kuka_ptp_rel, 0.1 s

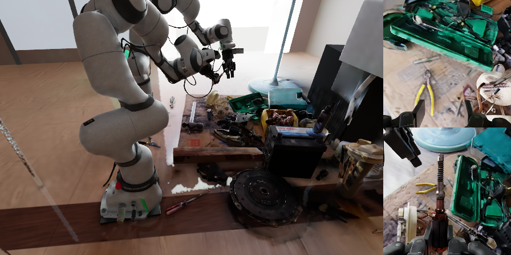R joints -62 -25 115 -128 -7 179 41, 428 222 231, 62 34 -70, 48 -88 0, 23. L joints -8 11 23 -118 -32 125 82, 583 394 183, 12 -35 -93, -75 -64 15, 54. Camera 99 -827 642, 14 81 -56, 98 -17 0

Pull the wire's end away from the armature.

R: GRIP(0.2)
L: PTP_REL {A1 0.13, A2 0.41, A3 0.00, A4 3.71, A5 0.21, A6 -8.55, A7 -6.46}
L: GRIP(45.0)
